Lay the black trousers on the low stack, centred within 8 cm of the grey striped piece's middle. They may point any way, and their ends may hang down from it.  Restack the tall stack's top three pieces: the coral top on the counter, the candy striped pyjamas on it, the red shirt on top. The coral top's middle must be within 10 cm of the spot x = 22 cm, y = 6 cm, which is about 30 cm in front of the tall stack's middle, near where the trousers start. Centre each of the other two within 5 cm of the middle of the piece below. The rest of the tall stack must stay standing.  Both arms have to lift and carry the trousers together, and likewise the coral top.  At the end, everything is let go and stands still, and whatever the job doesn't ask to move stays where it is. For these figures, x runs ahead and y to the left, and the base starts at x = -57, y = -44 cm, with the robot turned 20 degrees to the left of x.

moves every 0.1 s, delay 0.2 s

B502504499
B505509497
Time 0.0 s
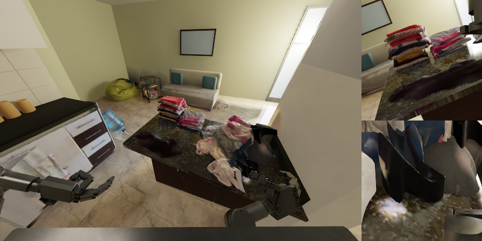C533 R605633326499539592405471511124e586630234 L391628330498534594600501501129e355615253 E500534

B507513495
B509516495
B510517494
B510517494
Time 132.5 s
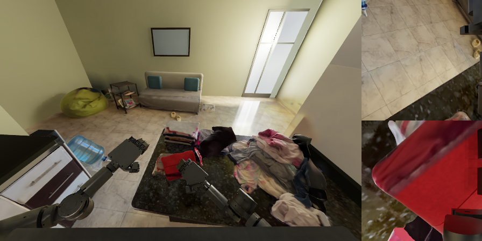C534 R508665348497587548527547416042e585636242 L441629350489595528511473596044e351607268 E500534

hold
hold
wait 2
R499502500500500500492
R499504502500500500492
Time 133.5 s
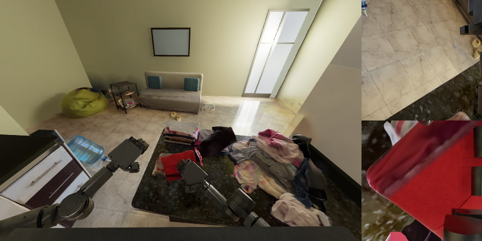C534 R507666349496587548526547416027e583635243 L441629350489595528511473596044e351607268 E500534

R500504503500500500494
R500505502500500499493
R500504501500500500492
R500504500500500500495
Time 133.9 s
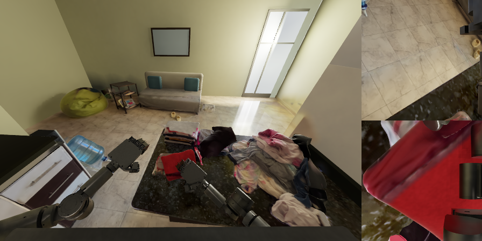C534 R507667350496587549527548416012e582635244 L441629350489595528511473596044e351607268 E500534

R500504500
R501504500
R501503500
hold
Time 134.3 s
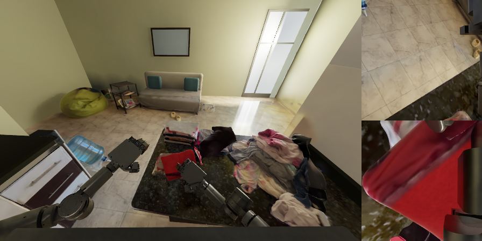C534 R507667350496587550527549417000e581635245 L441629350489595528511473596044e351607268 E500534

R501501499
hold
R501492500
R501482500
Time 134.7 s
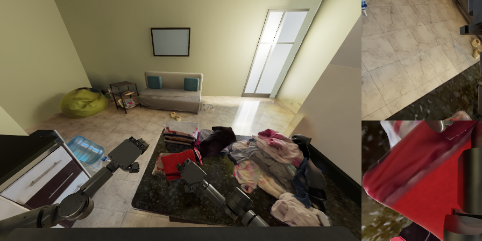C534 R507667350496587550527549417000e582635245 L441629350489595528511473596044e351607268 E500534

R501474501
R500469502
R500468505
R500467508
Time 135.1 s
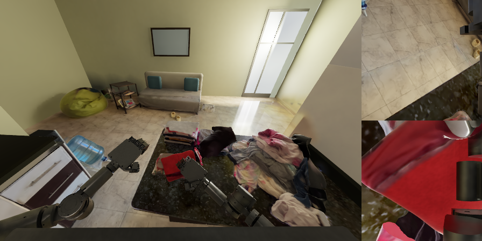C534 R507660350497588548527547416000e587636245 L441629350489595528511473596044e351607268 E500534

R500482505
R500498502
R500502501
R500502501
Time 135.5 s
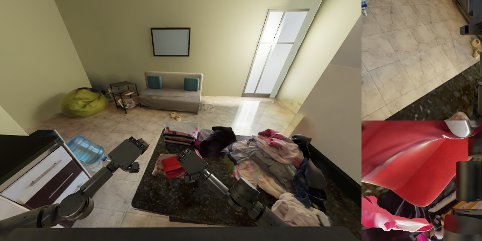C534 R507650352497587548527547416000e593636251 L441629350489595528511473596044e351607268 E500534

R500500500
R500500500
hold
hold
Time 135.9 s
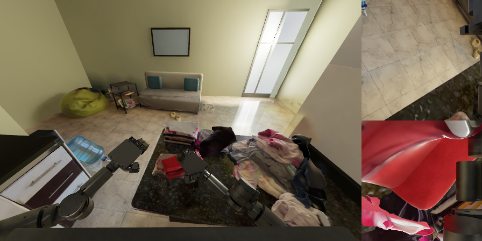C534 R507651352497588548527547416000e593635252 L441629350489595528511473596044e351607268 E500534

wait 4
R498494504499501500500
R496488509
R494479515499503499500
R493473519498504499500
R492471521497504500500
R491471522497504500500
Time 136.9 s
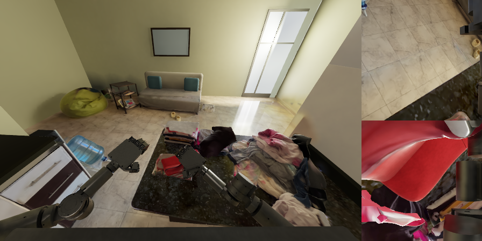C534 R505645357500589546525545414000e593634258 L441629350489595528511473596044e351607268 E500534

R493476522498504499500
R493478523498504499500
R494484519498504500500
R496491513499503500500
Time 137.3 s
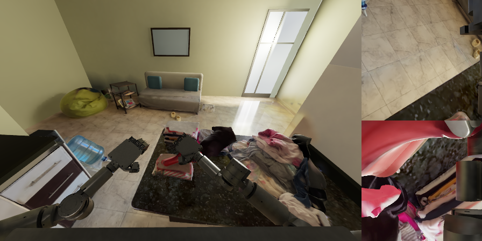C534 R502634366503590543520541411000e590628270 L441629350489595528511473596044e351607268 E500534

R496493512499503500500
R496493512
R497495508500501500500
R498495509499502500500
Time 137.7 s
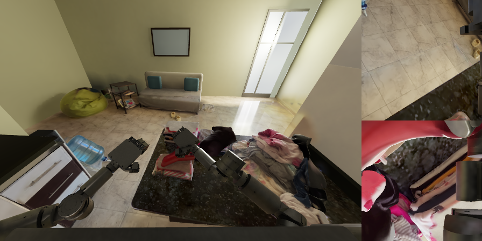C534 R500630372505591541516539409000e586625276 L441629350489595528511473596044e351607268 E500534

R497495512499503500500
R497495513499503500500
R497495513499503500500
R498496509
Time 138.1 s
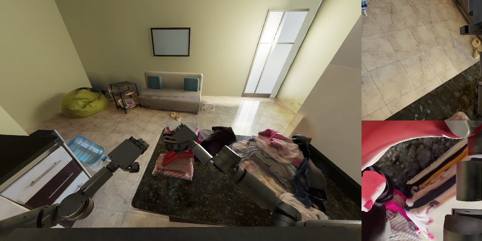C534 R499628377506592539513538408000e581622279 L441629350489595528511473596044e351607268 E500534

R497496508500502500500
R497496512499503500500
R497495513499503500500e490489509
R497495513499503500500
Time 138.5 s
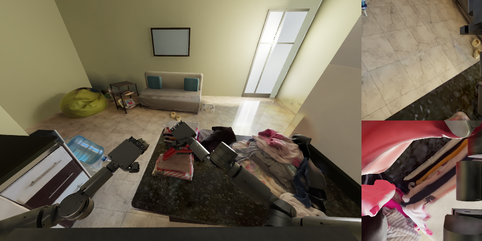C534 R498626381508592538509537408000e577619281 L441629350489595528511473596044e351607268 E500534

R499497508
R497498506500502500500
R496501507499503499500
R496505499
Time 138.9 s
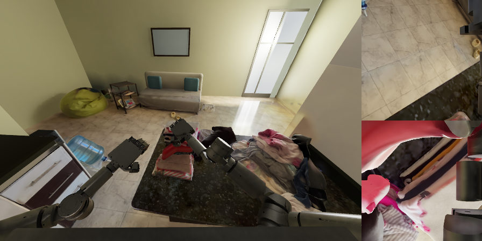C534 R497625386509593536506536407000e573615283 L441629350489595528511473596044e351607268 E500534

R497507492
R498510489
R499508492500501500500
R500508491
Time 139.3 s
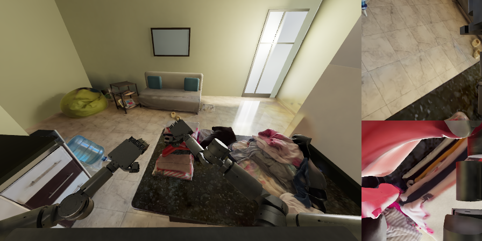C534 R496627385511593535504535406000e570615281 L441629350489595528511473596044e351607268 E500534

R499509489
R499510489
R499509489e504507493
R499509489e505507494
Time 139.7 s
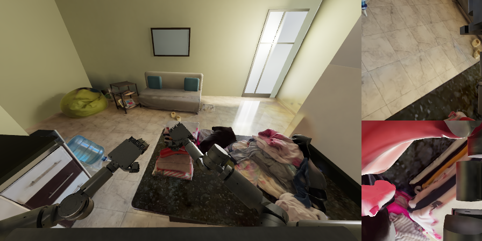C534 R496631381511593535503535406000e569619277 L441629350489595528511473596044e351607268 E500534

R501507493
R501508492
R500510490
R500511489
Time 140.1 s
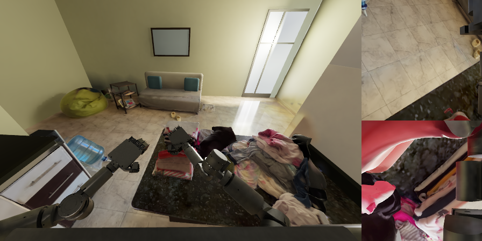C534 R495633377510593535503535406000e570621273 L441629350489595528511473596044e351607268 E500534

R499510490
R499509490
R500509491
R500509491
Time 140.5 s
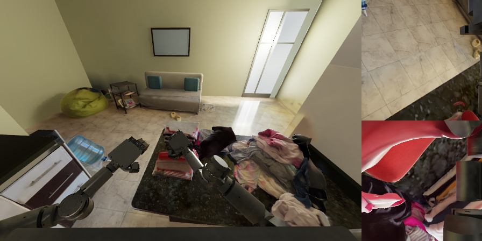C534 R495638373512593535503535406000e569624269 L441629350489595528511473596044e351607268 E500534

R499510490e503505493
R499510489e504505493
R501510490
R500510490
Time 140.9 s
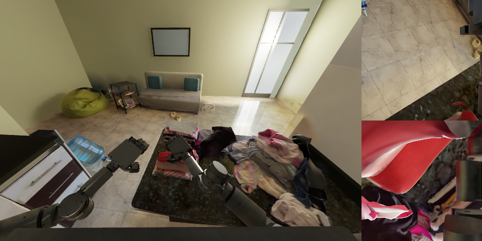C534 R494641368510593535503535406000e569626265 L441629350489595528511473596044e351607268 E500534

R500509491
R499509492
R499511491
R500511491
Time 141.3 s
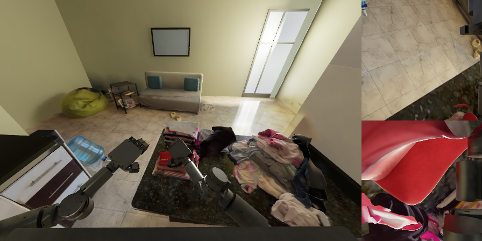C534 R495646364511593535503535406000e569628260 L441629350489595528511473596044e351607268 E500534

R500510491e504504494
R500510490e505504495
R500507494
R500508495
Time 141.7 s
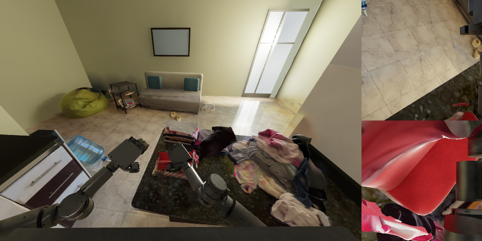C534 R494649360510593535503535406000e569629256 L441629350489595528511473596044e351607268 E500534

R500510493
R500512491
R500511492
R500512493
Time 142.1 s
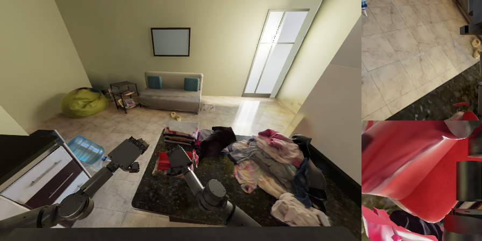C534 R494652358510593535503535406000e569630254 L441629350489595528511473596044e351607268 E500534

R500513494
R500511496e504502501
R501511497e505502503
R501514496
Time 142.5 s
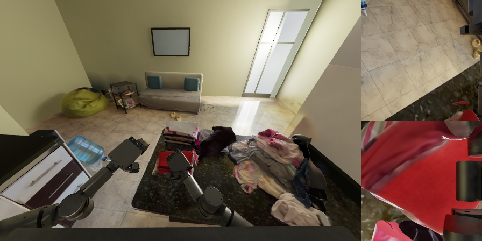C534 R493658354510593535503535406000e569631251 L441629350489595528511473596044e351607268 E500534

R500509498
R501503499500500500514
R501501499500500500511
R500498499500500500525
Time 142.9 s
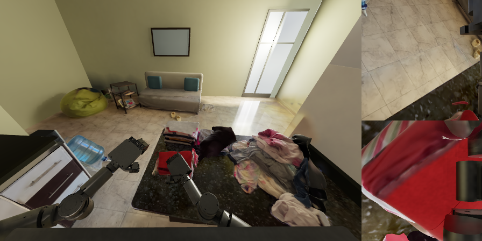C534 R493662353511593535503534406000e570631251 L441629350489595528511473596044e351607268 E500534

R500494499500500500518
R499490498500500500523
R499488497500500500517
R504473495499500501511
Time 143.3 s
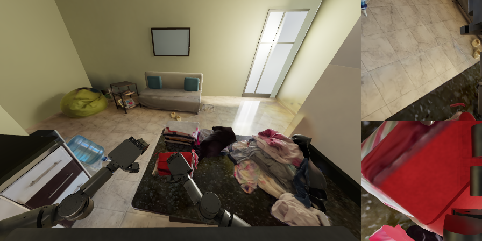C534 R494661353511593535503535406026e570632251 L441629350489595528511473596044e351607268 E500534

R510459493499500501505
R521461492497499502508
R533465495496499502506
R539465498496500501508e538503522
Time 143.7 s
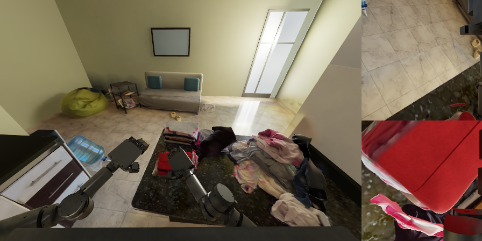C534 R496649351512593536503536407044e571633248 L441629350489595528511473596044e351607268 E500534

R539464499497500500507e533499521
R533470499497500501507
R530473499497500500505
R516486499
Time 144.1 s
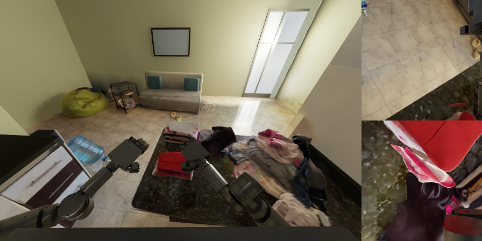C534 R513631350511594531503531405055e588634258 L441629350489595528511473596044e351607268 E500534

R504497500e501501499
hold
hold
hold
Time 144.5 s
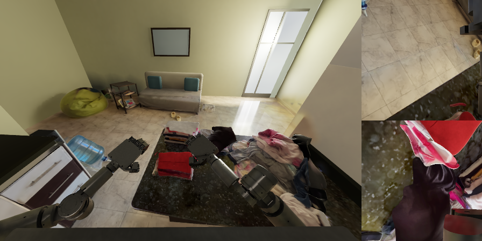C534 R520626350512595529503529404058e593633262 L441629350489595528511473596044e351607268 E500534

hold
hold
hold
hold
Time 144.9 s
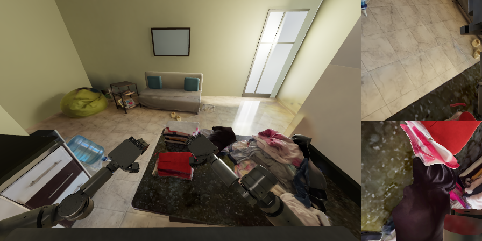C534 R520626350511595529503529404058e593633262 L441629350489595528511473596044e351607268 E500534

hold
hold
hold
hold
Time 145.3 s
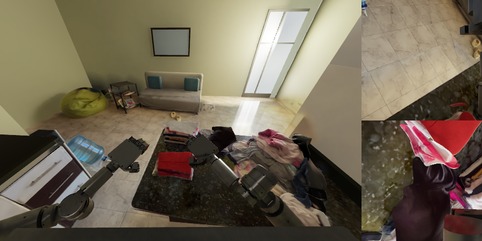C534 R520626350511595529503529404058e593633262 L441629350489595528511473596044e351607268 E500534

hold
hold
hold
hold
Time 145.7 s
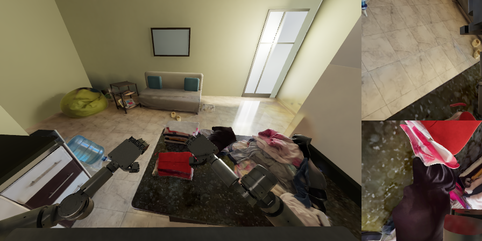C534 R520626350511595529503529404058e593633262 L441629350489595528511473596044e351607268 E500534

done
